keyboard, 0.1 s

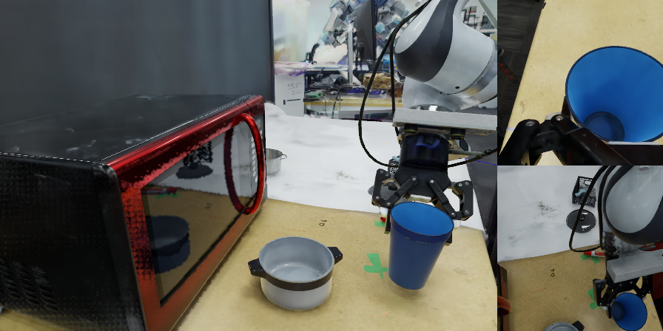R 247 290 437, -30 70 -65, -93 -5 37, 79. Camera 394, -2 35 94, 100 4 0

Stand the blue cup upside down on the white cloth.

> a2 w10 i4 l1 x40
